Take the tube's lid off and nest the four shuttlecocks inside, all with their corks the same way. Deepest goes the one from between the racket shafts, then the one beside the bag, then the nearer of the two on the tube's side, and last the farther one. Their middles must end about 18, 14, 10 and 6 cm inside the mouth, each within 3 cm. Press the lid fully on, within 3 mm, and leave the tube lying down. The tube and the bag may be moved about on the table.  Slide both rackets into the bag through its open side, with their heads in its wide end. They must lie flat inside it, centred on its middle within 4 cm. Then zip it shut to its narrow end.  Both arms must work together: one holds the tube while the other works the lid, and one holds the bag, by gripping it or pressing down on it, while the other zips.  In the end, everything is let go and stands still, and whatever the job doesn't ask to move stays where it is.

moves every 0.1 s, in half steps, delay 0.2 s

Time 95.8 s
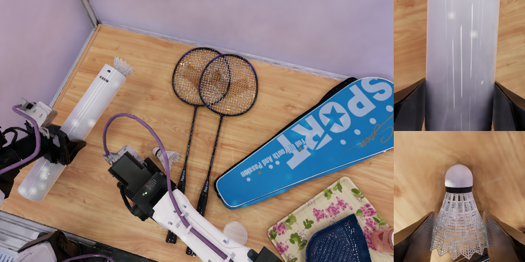C568 R466684275476593527570498571052 L416661309549551571583499444064

R516412483500500500504
R535378483502498499500
R547350483
R574346499505486505500
R599360514505476505500
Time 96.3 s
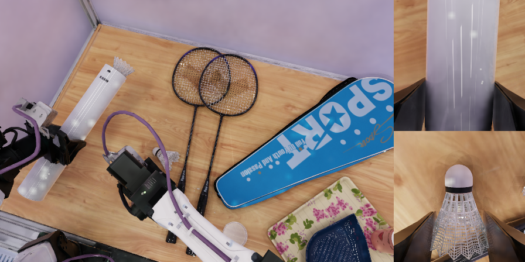C568 R468677273478594525570497571052 L416661309549551571583499444064

R625390529503466503500 L530498490502526501500
R643416533498462499500 L559498480507552502500
R644434522495456497500 L587494471511576501500
R637442512495452495500 L602482469517588502500
R630436507496448499500 L605472468523594500500
